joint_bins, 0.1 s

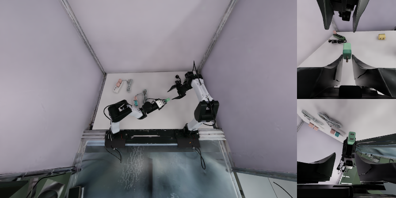R joints 1 92 83 -78 -36 57, 274 -177 223, 5 59 -81, -80 -45 -39, 62. L joints -60 109 42 69 1 16, 252 -124 152, 47 -88 4, -84 -47 -28, 26. Camera -190 -9 958, 50 3 -86, 0 -100 -4

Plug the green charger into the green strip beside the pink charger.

128 128 128 129 127 128 196 128 128 128 128 128 128 33
